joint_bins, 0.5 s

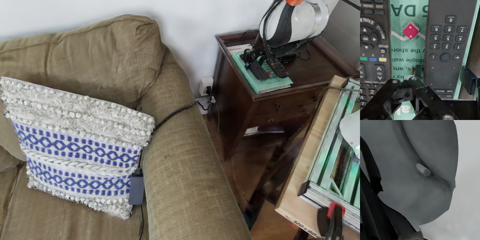R joints -17 29 -1 -150 15 187 1, 402 -171 46, 12 -9 -99, 57 82 0, 56. Camera 245 542 593, 35 -45 -82, -79 -61 0

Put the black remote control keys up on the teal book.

175 77 76 121 110 75 143 164
